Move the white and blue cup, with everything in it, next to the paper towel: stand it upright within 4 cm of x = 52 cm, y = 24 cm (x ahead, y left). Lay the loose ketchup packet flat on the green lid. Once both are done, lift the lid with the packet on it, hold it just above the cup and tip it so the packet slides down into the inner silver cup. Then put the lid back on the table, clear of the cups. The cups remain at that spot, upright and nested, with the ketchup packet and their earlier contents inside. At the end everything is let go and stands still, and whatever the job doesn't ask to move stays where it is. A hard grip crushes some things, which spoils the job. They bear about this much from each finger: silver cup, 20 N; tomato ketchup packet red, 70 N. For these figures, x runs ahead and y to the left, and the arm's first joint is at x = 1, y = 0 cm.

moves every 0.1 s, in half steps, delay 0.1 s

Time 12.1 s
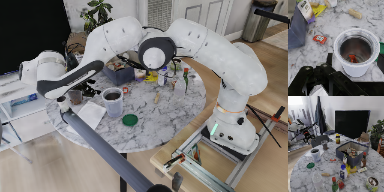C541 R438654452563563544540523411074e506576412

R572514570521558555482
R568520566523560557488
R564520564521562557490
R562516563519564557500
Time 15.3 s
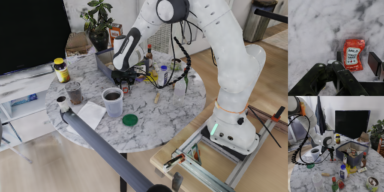C541 R464702502500600499400500503049e529556448

R502500504
R502496502
R504496502
R502496500
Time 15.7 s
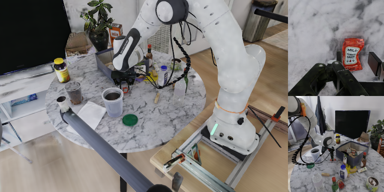C541 R464703502500600500400500503049e529557448

R502496498
R502496498
R502496498
R502496498
R502496498
R502506500
R502514500
R502520500
R502524500
R502528500
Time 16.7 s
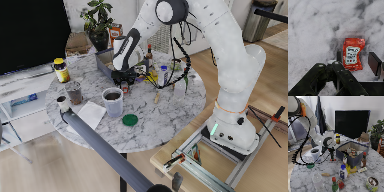C541 R464703502500600500400500502049e529557448

R500530500
R498530502
R496524502
R496518504
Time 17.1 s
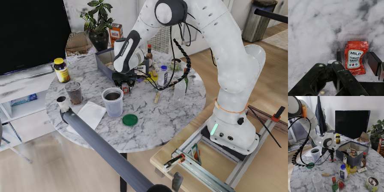C541 R465706502501600500400501502049e528559448

R494514504
R494512504
R494510504
R494512504
R496510502
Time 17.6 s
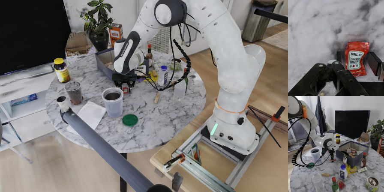C541 R464707502500600500400500502049e528559449

R496508502
R498508500
R500508500
R500508498
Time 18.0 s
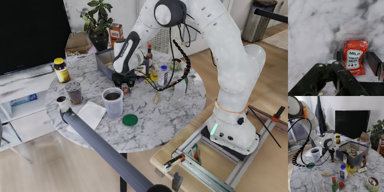C541 R464707503500600500400500502049e528560449

R502508498
R502508498
R502508498
R502508498
R502508498
R502508498
R502502498
R502498498
R502498498500500500475
R502498498500500500475
R502498498500500500477
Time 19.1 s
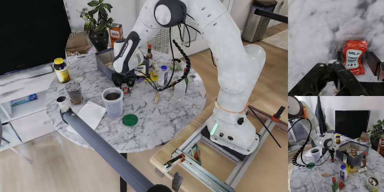C541 R463707503500600500400500502037e528560449

R506494496498500500487
R508490494498500500492
R508490494498500500492
R508490494498500500492
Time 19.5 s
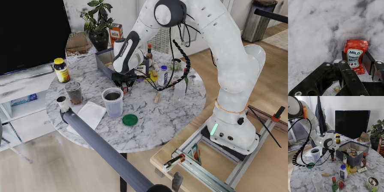C541 R463706503500600500400500502032e528560449

R508490494
R508490494
R508490494
R508490494
R517460487500496500490
R527430480
R560392460500486500490
R587362441500480500490
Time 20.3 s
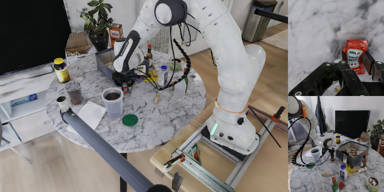C541 R465703502500600500400500500032e531555447

R618352421500472500490
R639352408500468500490
R644356394500464500490
R642360388502462500490
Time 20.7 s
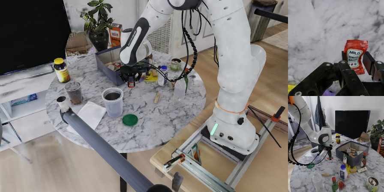C541 R480686493500600498401500486032e542539439

R619356377502460500490
R599352370504458502490
R560350360504456500490
R534348354504456500490
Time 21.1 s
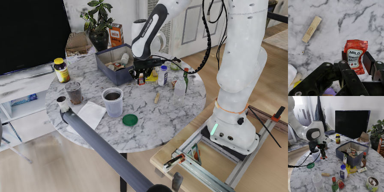C541 R492669476500600498406499466032e558524424

R496354356504458500490
R470360358504462500490
R448378361502462500490
R434392364502464500490
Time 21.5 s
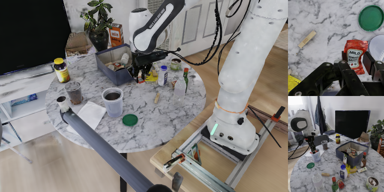C541 R487651455499600499415499447032e571517409

R437462381502468498490
R438526399502472498490
R462592438500482496490
R474636471500492498490
